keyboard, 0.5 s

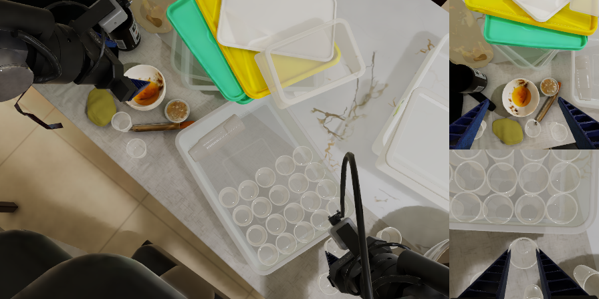R 228 782 -25, -24 92 32, 82 1 58, 39. L -179 643 317, 44 82 36, 64 -1 -77, 103. Camera 821, 0 97 23, 100 0 0

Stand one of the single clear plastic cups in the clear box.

R> r66 x1
